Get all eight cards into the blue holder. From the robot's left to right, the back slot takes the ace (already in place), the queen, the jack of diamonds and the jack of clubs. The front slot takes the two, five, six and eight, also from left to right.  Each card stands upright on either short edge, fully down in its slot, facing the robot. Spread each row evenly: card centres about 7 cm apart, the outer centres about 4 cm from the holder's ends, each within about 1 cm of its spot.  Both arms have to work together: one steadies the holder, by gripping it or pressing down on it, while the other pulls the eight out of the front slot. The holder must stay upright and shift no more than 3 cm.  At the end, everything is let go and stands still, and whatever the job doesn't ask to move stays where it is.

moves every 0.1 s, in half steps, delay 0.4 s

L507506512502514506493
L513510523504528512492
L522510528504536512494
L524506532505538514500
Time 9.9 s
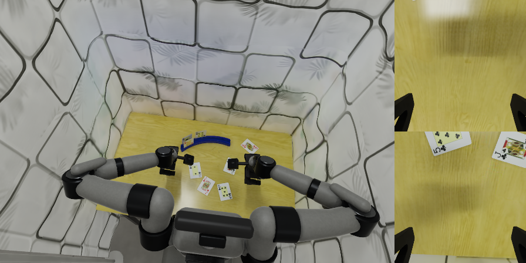C560 R564750340499600499510501600089e613664280 L474760352498600500491500400089e417672305

L522508528505536514500e529490531
L525508526506536511500e526488528
L526500530510538510500
L525500529511538511500
L523504517507536512500
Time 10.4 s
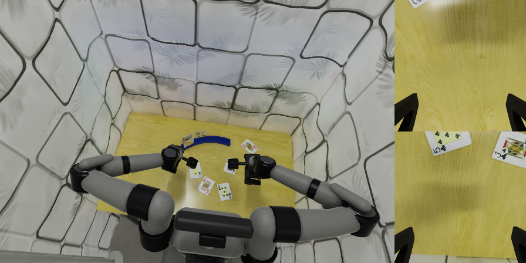C560 R564750340499600499510501600089e613664280 L477764356487599505464500407081e420673310

L525504516507536509500
L525500516510536510500
L525500513510536510500
L530498512510536510500
L530496512512536509500
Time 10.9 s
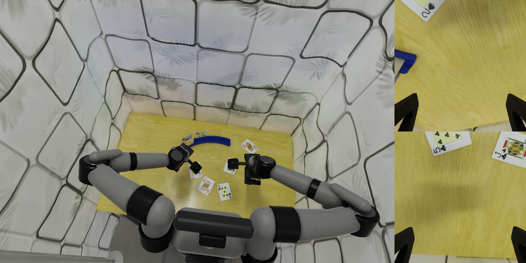C560 R564750340499600499510501600089e613664280 L484765362483597517435502424081e425671315

L530496510513536507500
L529494508513536507500
L531492504515536506500
L534490504518536507500
L533490500515534506500
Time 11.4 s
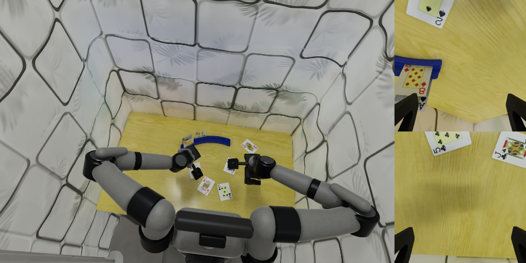C560 R564750340499600499510501600089e613664280 L491765363483593533413502450081e429669318

L535490496512530506500
L526490498511524504500
L520494497510518503500
L516494498508514501500
L516494498507512502500
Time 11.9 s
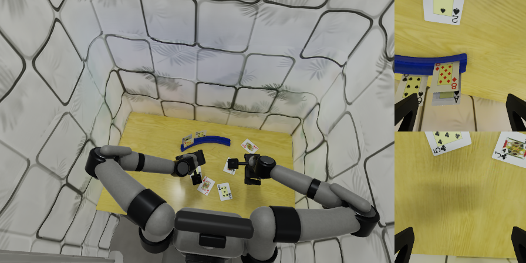C560 R564750340499600499510501600089e613664280 L498763363489587548403501475081e432667319

L516492501507512502500
L516494501507512502500
L513496497507512502500
L512496499506508501500
L508496501
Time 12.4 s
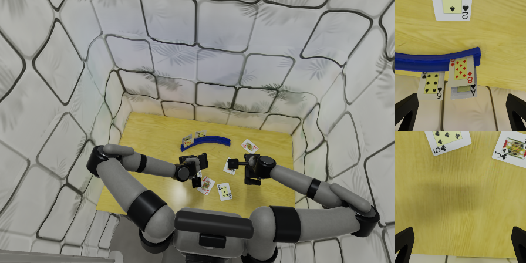C560 R564750340499600499510501600089e613664280 L501762362493584554401500486081e433666319

L504496505
L502498503
hold
hold
hold
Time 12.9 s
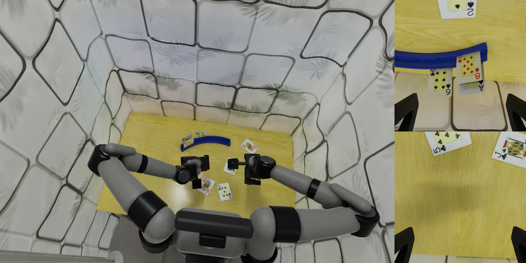C560 R564750340499600499510501600089e613664280 L502761361495582557400500491081e434666320

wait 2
R495514526502506503460 L493512518503492500500
R490528553505510509460 L487524533507484499500
R487538565506512511460 L483536536509480498500
R489530534502508509460 L489526519504488499500
R484528538505506509461e492520529 L495526519504486502500
R483530553507510509478e490526536 L495528529508482504500
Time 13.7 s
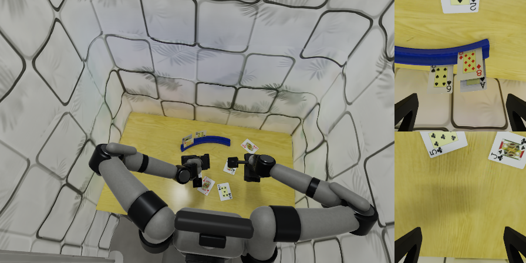C560 R564752345497600502513499599054e613666283 L502762365493580560401501486081e435668321

R483532569510510510500 L497536535508480504500
R483522541505506509500 L499526518504486502500
R483528536505504509500 L503524520507486502500
R482532552509508511500 L505528529508482504500
R477536566510510513500 L507536532508480507500
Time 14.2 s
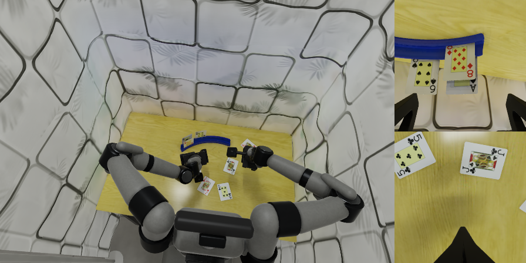C560 R561759359490599508522495597000e612674292 L499769373483575564404502472081e440676326

R480528536505506509500 L509524518505488504500
R478528537507504509500 L513524517505488504500
R475530552510506513500 L512528526508484507500
R473536564511508514500 L516534531509482508500
R478528537507506509500 L515524513505488504500
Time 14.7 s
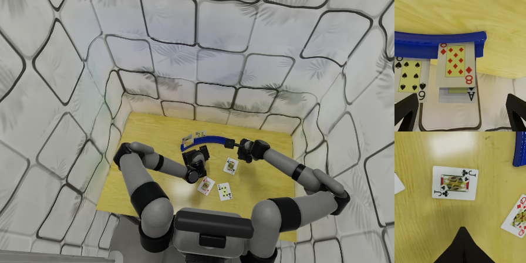C560 R558767370483598514529492595000e610684298 L500775380473570567408501461081e448686331

R475526537510504510500 L506514508
R472528552514504512500 L493508513
R467536561515506516500 L485508519
R476528534509504511500 L489510511e503496500
R476524528510502510500 L488510501e504494502
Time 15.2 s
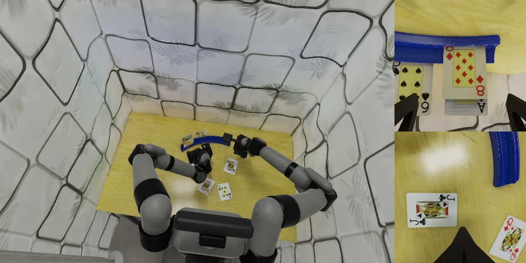C560 R554773381475594522535487593000e606694303 L503780385464564568412500452081e456693334

R477520538513502510500 L493504498
R475522540513502510500 L501498502
R478522527509502508500
R480516523508502507500
R486510521508502507500
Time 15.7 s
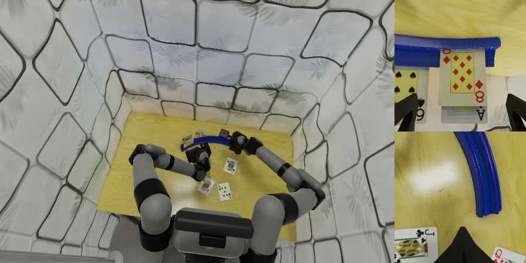C560 R548779393467588534540481590000e602703305 L501782388463564567413500451081e456694334

R491506515505500504500
R497510510
R498510507
R496510505
R499510506
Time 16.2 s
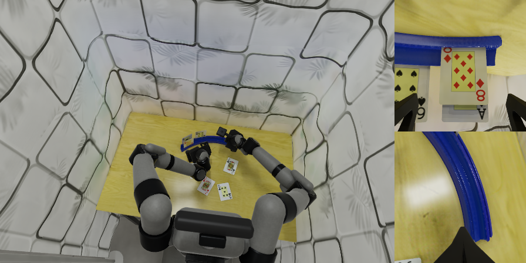C560 R544783398462584539542479588000e599709307 L501782388463564567413500451081e456693334

R499510506
R498510504
R496508505
R498504504
hold
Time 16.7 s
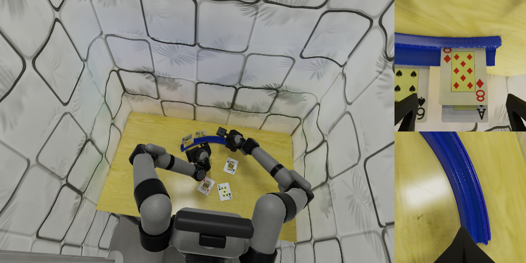C560 R545785400463584539543478588000e598711307 L501782388463564567413500451081e456693334

hold
hold
hold
hold
R501522507 L489504516
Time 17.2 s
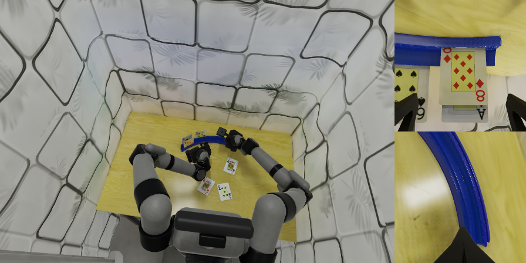C560 R545786400463584540543477588000e597712308 L501782388463564567413500451081e456693334

R504538515 L480506530
R501532507 L479504529500498500500
R495526504500498503500 L475506520
R500522510 L481508515
R502524509 L482504519498496501500
R500520503 L483504513
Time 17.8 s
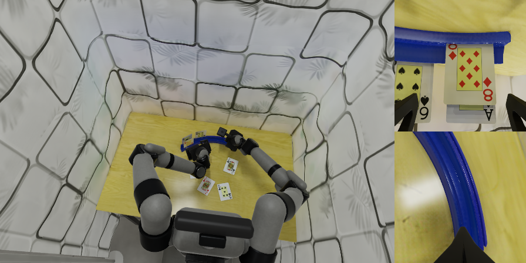C560 R547792402464584540543477587000e595714309 L500781392463564568412501452081e456693334

R496514501 L486504511
R496510501 L487506510
R499512498 L484504512
R499508498 L488502507
R499506498 L486504505
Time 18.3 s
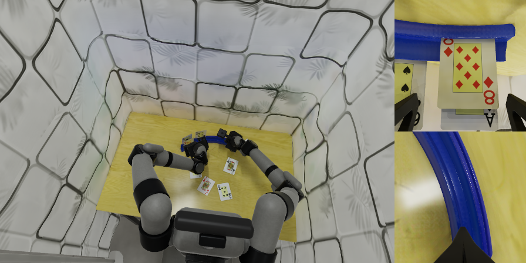C560 R546796404462583540543477587000e592716310 L498782395463565567413501451081e455693334

R497506500 L488504507
R500510500 L486504511
R499512498 L486502511
R499508496 L488502504
R499506496 L490504500
